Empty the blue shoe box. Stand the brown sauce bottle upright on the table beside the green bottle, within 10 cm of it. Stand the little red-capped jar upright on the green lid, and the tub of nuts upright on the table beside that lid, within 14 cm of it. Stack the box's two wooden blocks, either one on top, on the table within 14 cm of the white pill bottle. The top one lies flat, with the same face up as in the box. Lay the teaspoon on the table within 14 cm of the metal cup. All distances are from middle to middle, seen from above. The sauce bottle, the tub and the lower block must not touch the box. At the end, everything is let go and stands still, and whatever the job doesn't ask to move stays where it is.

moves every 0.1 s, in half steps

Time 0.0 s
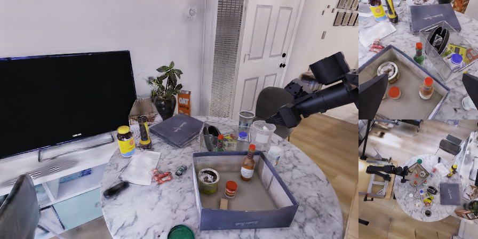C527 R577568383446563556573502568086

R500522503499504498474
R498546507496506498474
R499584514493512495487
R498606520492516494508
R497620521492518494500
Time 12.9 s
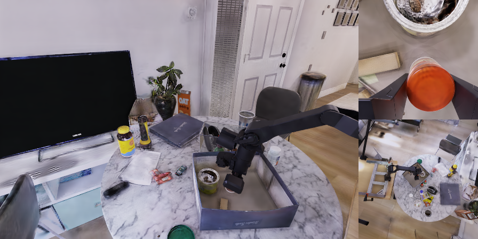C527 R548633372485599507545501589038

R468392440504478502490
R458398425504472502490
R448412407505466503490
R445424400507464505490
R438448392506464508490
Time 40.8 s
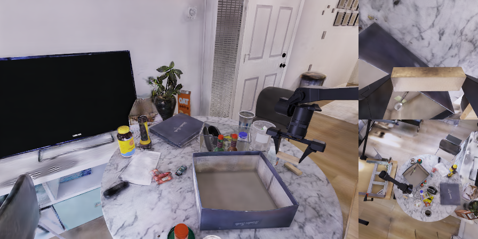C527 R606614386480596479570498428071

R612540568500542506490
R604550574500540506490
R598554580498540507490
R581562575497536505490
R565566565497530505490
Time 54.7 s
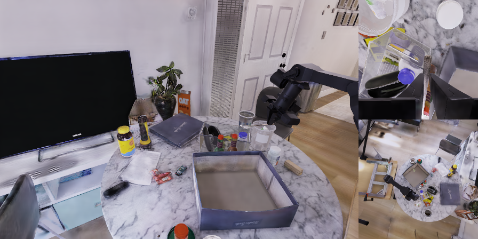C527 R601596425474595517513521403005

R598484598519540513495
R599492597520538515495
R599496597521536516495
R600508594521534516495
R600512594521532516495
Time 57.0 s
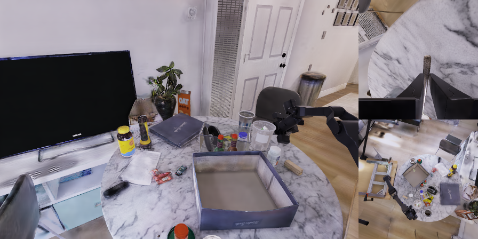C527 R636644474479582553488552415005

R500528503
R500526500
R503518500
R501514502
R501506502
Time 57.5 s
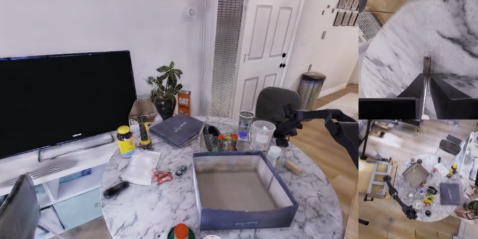C527 R636649474479582553488552415005

hold
hold
hold
R500498500500500500515
R497498500500500500515
R504484489500500500514
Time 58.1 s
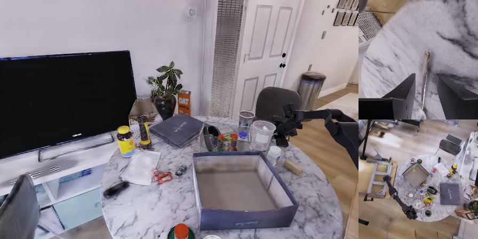C527 R637649474479582553488552415023

R508470478
R514438464
R517416455
R515410453
R514414457
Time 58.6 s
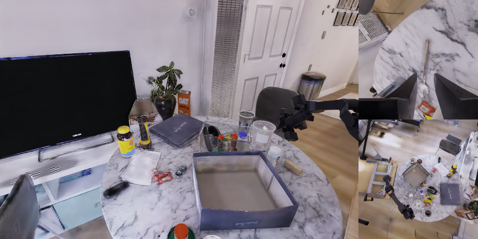C527 R640631465479582553488552416019

R510432465
R508448472
R506474485
R500494494
hold
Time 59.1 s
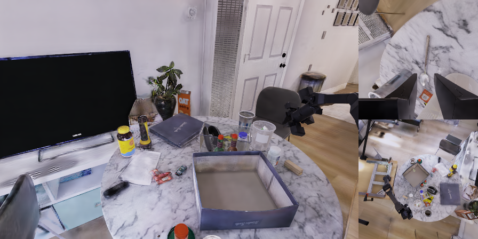C527 R642622461478582554488552416019

hold
hold
hold
hold
hold
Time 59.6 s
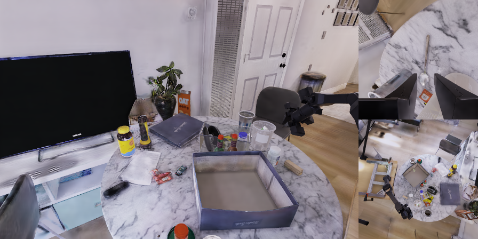C527 R642622461478582553488552416019

hold
hold
hold
hold
hold
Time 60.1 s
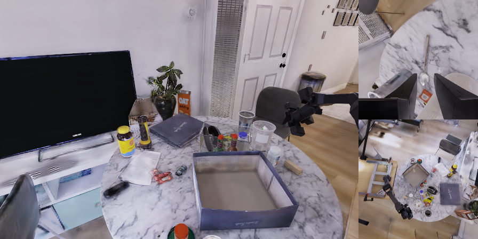C527 R642622461478582553488552415019

hold
hold
hold
hold
hold
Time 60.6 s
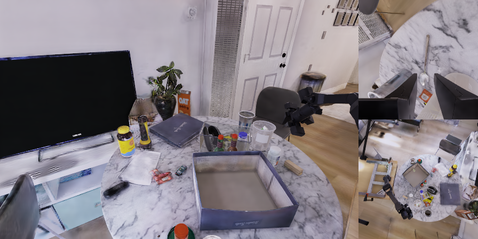C527 R642622461478582553488552415019

done
